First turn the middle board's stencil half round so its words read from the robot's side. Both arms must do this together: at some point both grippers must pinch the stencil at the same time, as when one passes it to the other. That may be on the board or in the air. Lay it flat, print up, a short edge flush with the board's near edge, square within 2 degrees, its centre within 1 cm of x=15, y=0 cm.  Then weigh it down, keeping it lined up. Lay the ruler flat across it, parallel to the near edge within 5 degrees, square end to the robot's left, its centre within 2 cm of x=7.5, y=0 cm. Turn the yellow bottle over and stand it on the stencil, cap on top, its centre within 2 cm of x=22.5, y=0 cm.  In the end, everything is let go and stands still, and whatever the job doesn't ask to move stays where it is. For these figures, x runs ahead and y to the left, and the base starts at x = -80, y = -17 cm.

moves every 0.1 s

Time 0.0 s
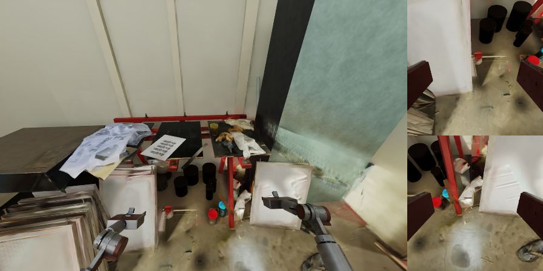C530 R603703392499570571600500502084e612660256 L396712373500567574600500500084e391663235 E500530

R500493500e500493500 L500493500e500493500 B500500498
R504483502e502486502 L500486500e500486500
R504479502e502483502 L500482500e499484500
R504480502e501483502 L500484500e499484500
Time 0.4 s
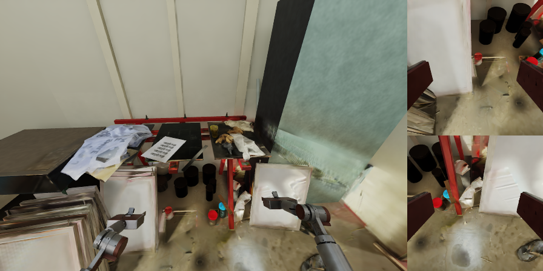C530 R604702393498570571600500504084e615659258 L397710372499567574600500501084e395661234 E500530

R503480502e501482502 L500483500e500482500
R503480502e502482502 L500483500e500482500
R504479502e502482502 L500483500e499482500
R504479502e502482501 L500482500e499482500
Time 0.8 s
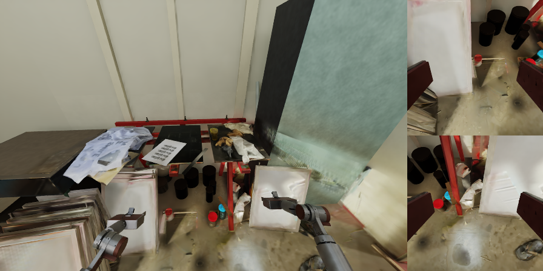C530 R605701393499570571600500502084e613659257 L397710375500567574600500500084e393661236 E500530

R504480502e501482501 L500482500e500482500
R504480502e501482501 L500483500e500482500
R503479502e502482501 L500483500e499482500
R503479502e502482501 L500483500e499482500
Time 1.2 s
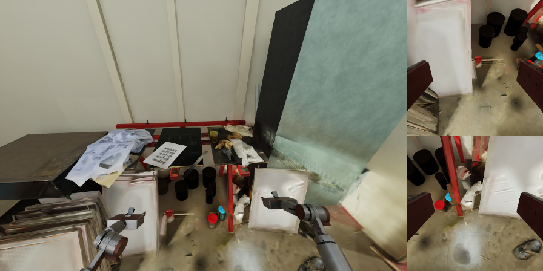C531 R603702392499570571600500502084e611659257 L396711375500567574600500500084e391662236 E500530

R504480502e502482501 L500482500e500482500
R504480501e502482501 L500482500e500482500
R504479501e502482501 L500483500e499482500
R504480502e501482502 L500483500e499483500
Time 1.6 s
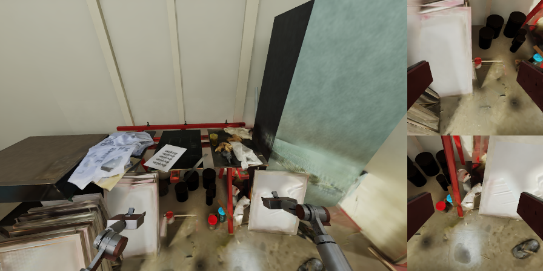C530 R605704392499570571600500502084e613662256 L398713374500567574600500500084e393664236 E500530

R504480502e501482502 L501482500e500483500
R504479502e502482502 L500483500e500482500
R503479502e502482502 L500483500e499482500
R503480502e501482502 L500483500e499482500
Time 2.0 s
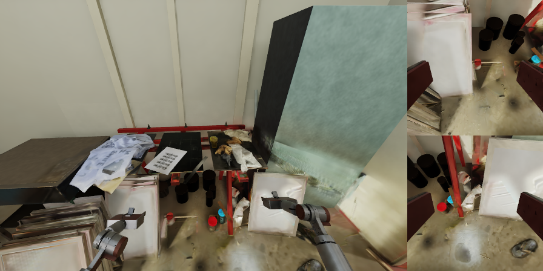C530 R603701391499570571600500502084e611658256 L396710375501567574600500499084e390661236 E500530

R504480502e501482502 L500483500e500482500
R504479502e502482502 L500483500e500482500
R504479502e502482502 L500482500e500482500
R504480502e502482501 L500482500e499482500
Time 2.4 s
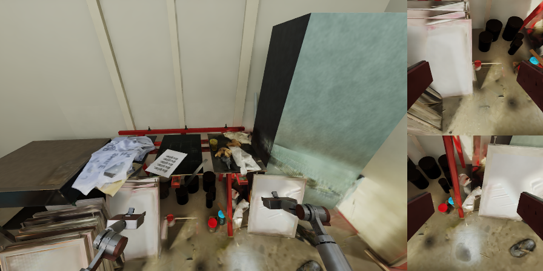C530 R605700392498570571600500503084e614657257 L398709374500567574600500500084e394660235 E500530

R504480502e502482501 L500483500e499482500
R504480502e501482501 L500483500e500482500
R504479502e501482501 L500483500e500482500
R504479502e502482501 L500483500e499482500
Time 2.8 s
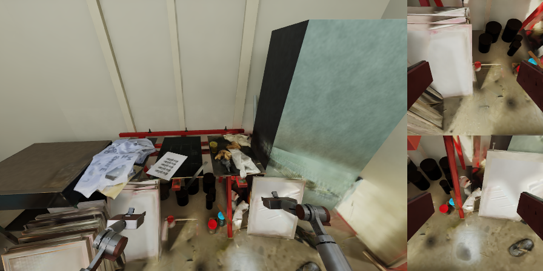C530 R603699391498570571600500503084e612657256 L396708372500567574600500500084e392660234 E500530

R504483502e502485501 L500485500e499485500
R504490502e502492501 L500493500e500493500
R503495501e502497501 Le500498500
R504496502e502499501 Le500500500
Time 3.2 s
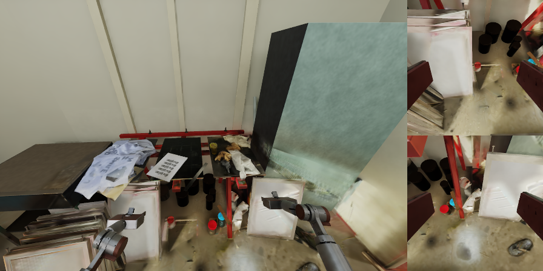C530 R604702392499570571600500502084e611659257 L396711375500567574600500500084e391662236 E500530

R504496502e501499502 Le499500500
R504497502e501499501 Le499500500
R504497502
R502497501
R501499500
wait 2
R500497499500500500460 L501498500500500500460
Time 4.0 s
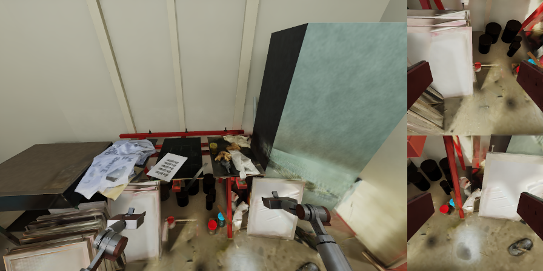C530 R604702392499570571600500502075e611659257 L396711375500567574600500500074e391662236 E500530

R498495498500500500460 L503496499500500500460
R492485492499499500468 L509490494498502500468
R486476486497497500484 L515484490497503501484
R478469478496496499494 L525477484496504501494
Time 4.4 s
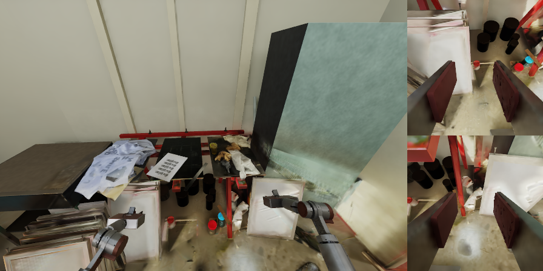C530 R600693388497572569600499505035e611659257 L401705372502569572600501497035e392662236 E500530

R471462471495495499500 L533471478494505501500
R465460465494494499500 L542469472493507502500
R461460461493493499500 L549468468492508502500
R459464460493493499500 L551469466491508501500
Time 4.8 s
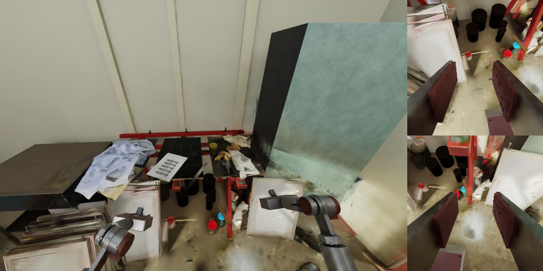C530 R585677371492579561599499514034e607659257 L420693359507578563599503485034e398662237 E500530

R460467460493493499500 L553469466491509502500
R460477460493493500500 L554474466491509502500
R460485461493493500500 L553478466491508502500e519485511
R463493463494493499500 L552486466491508502500e514494515
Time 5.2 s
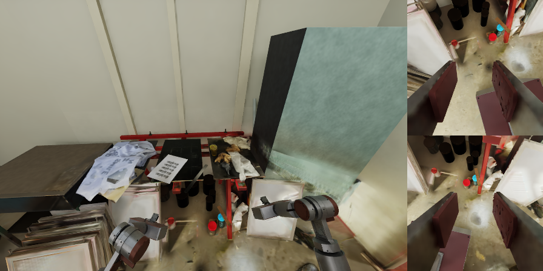C531 R572678357488584553597500523034e603665258 L443693347512585551596502473034e409668241 E500530

R466498467495494499500 L551493468491509502500
R475499476496496500500 L546497471492508501500
R482500483497497500500 L540499475494507501500e510498512
R490500490 L529499481495505501500e499499515
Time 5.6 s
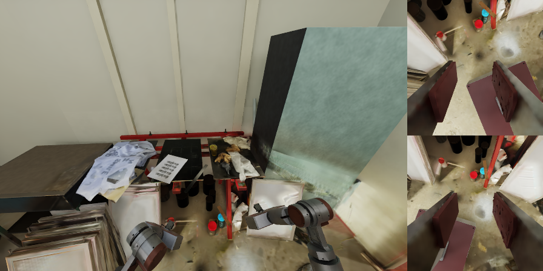C531 R561678346485587546595500530034e598665256 L463692334516591539593500462034e417667246 E500530

R495499495 L519499487497504501500
R499500498 L511499493
L505499497
L502500499e494499508
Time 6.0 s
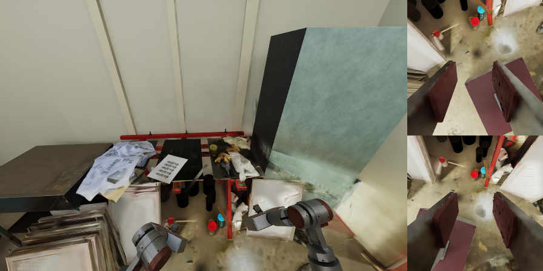C531 R559678345485588546595500531034e597665255 L469691331516592536591500459034e417667248 E500530

Le493499509
hold
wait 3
B505500501
B510501501
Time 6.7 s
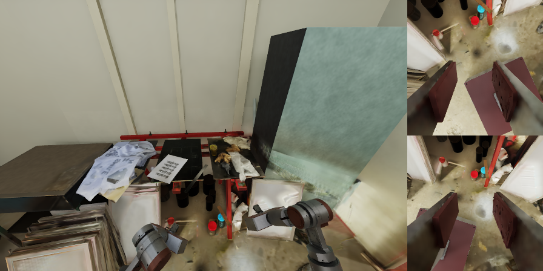C531 R559678345485588546595500531034e597665256 L468692331516592536591500459034e415667250 E500530

B515502501
B518502501
B520503501
B520503501
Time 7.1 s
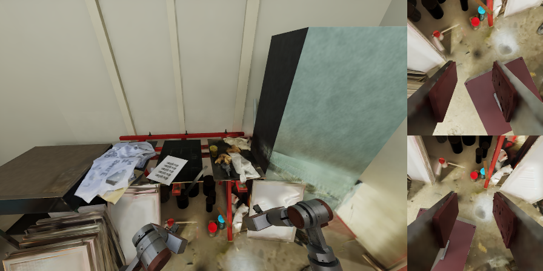C530 R556673346485588546595500530034e593661256 L465687332516592536591500458034e412662251 E500530

B520504501
B520504501
B520504501
B520504501
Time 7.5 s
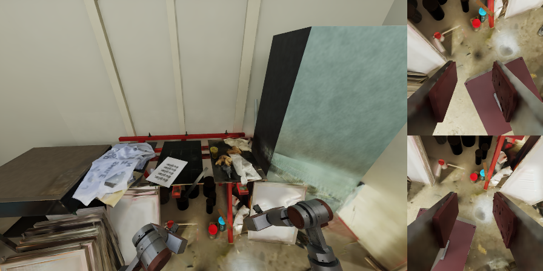C529 R559672346485588546595500532034e597659257 L468686331516592536592500460034e416661249 E500530

B520504501
B520504501
B520504502
B520504502
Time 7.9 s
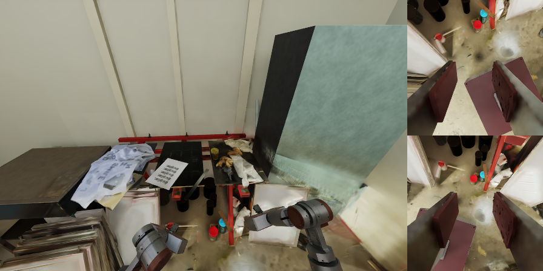C530 R558677350485588546595500531034e596664260 L467691335516592536591500459034e414666254 E500530

B520504501
B520504501
B520504501
B520503501
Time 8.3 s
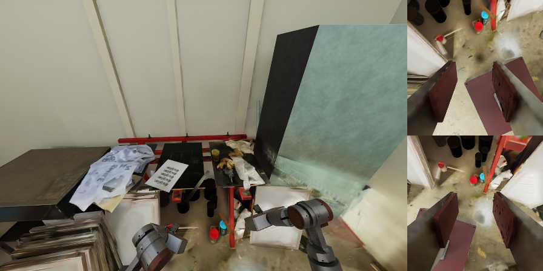C530 R554676344485588546595500531034e592663255 L463690330516592536591500459034e410665248 E500530

B520503502
B519503502
B519504502
B520504501
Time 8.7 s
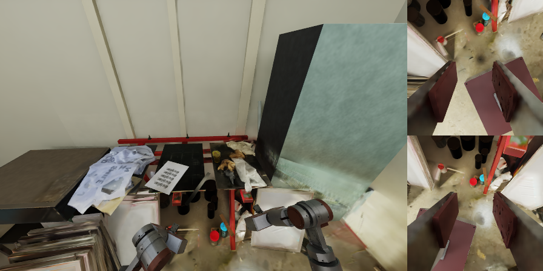C530 R558676342485588546595500530034e596664252 L467690328516592536591500459034e414665247 E500530

B520504501
B520504501
B520504501
B520504501
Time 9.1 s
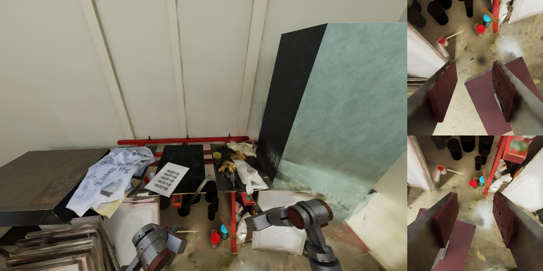C530 R558671346485588546595500531034e596659256 L467685331516592536591500460034e415660249 E500530

B520504502
B520504502
B520504502
B520504501
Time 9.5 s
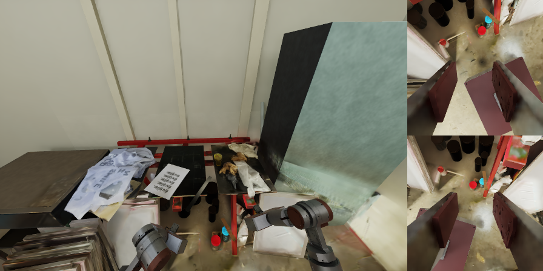C530 R555673345485588546595500530034e593661255 L464687330516592536591500459034e411662249 E500530

B520504501
B520504501
B520504501
B520504501
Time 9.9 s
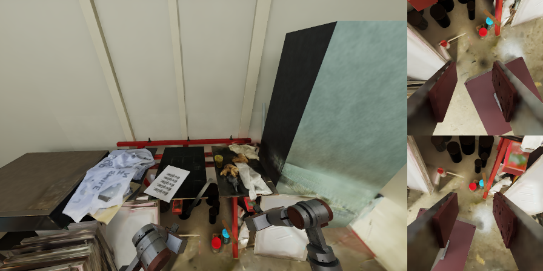C530 R560672347484588546594500533034e600660258 L469686330515592537592500461034e418661248 E500530

B520504502
B520504502
B520504502
B520504501
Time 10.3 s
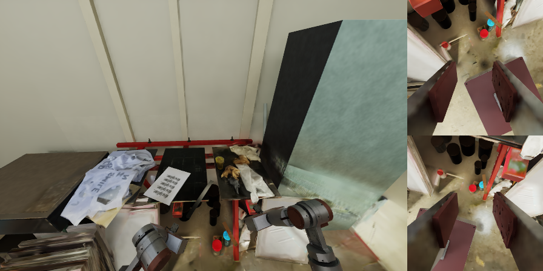C530 R556671346484588546595500532034e595659256 L466685330516592536592500460034e413660248 E500530

B520503501
B520503501
B520503501
B520504502
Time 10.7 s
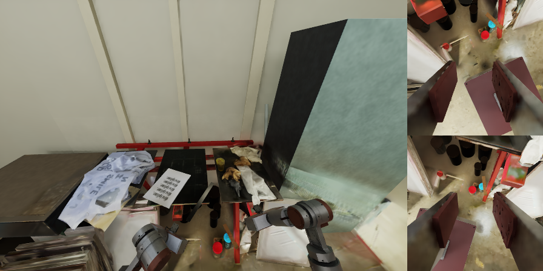C530 R557673346485588546595500531034e595660257 L466687332516592536591500459034e413662250 E500530

B519504502
B519504501
B519504501
B520504501
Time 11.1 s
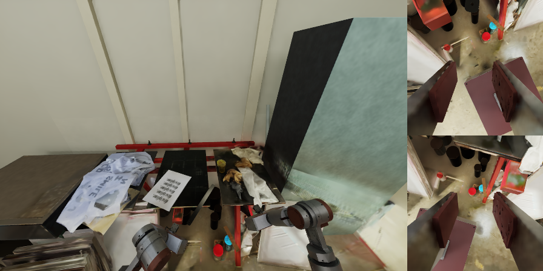C530 R560669348485588546595500531034e598657259 L469683333516592536591500459034e417658252 E500530

B520504502
B520504502
B520504502
B520504501
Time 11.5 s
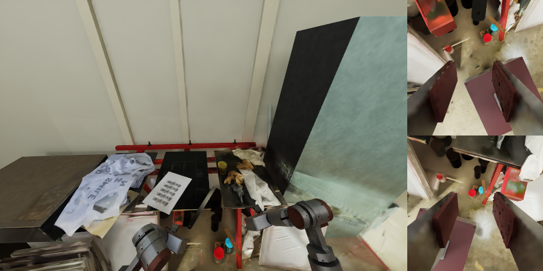C530 R558674345485588546595500531034e596661256 L467688330516592536591500460034e414663248 E500530

B520504501
B520504501
B520504501
B520504501
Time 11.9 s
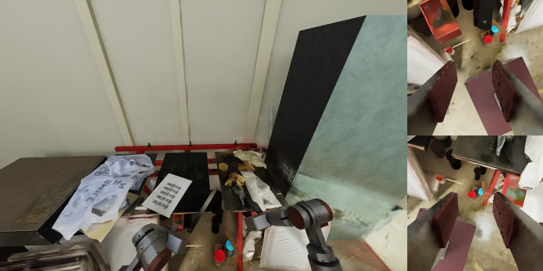C529 R560673345484588546595500532034e599660256 L469687329515592537592500461034e418662246 E500530

B520504502
B520504502
B520503502
B520503501
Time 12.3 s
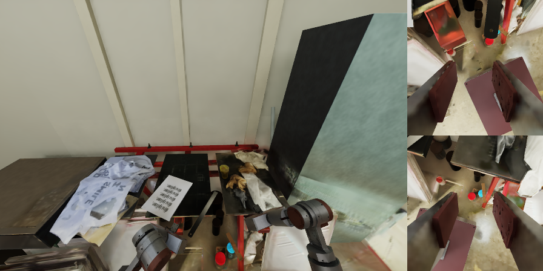C530 R558671347485588546595500531034e596658257 L467684332516592536591500459034e414659251 E500530

B520503501
B520504501
B520504502
B520504502
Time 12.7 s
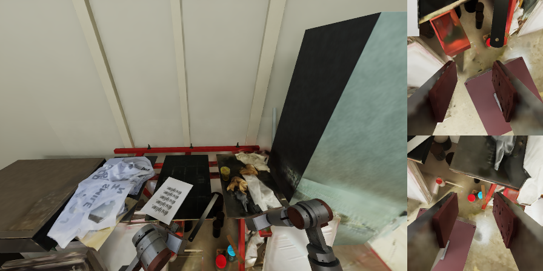C531 R555674347484588546595500532034e595661258 L465688331515592537592500460034e413663249 E500530

B520504501
B520504501
B520504501
B519504501
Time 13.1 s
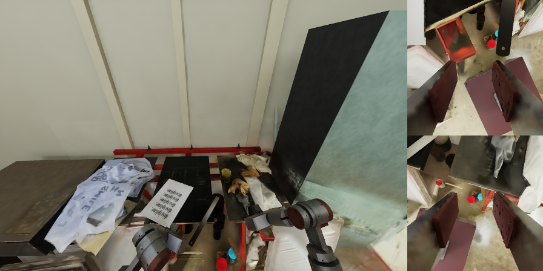C530 R557673348485588546595500531034e595661258 L466687333516592536591500459034e414662251 E500530

B519504502
B520504502
B520504501
B520504501
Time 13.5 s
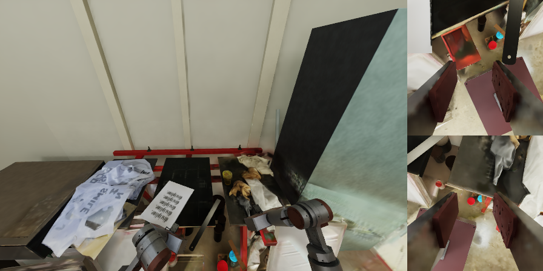C530 R559675346484588546595500532034e598663257 L468689331516592536592500460034e416664249 E500530

B520504501
B520504502
B520504502
B520503502
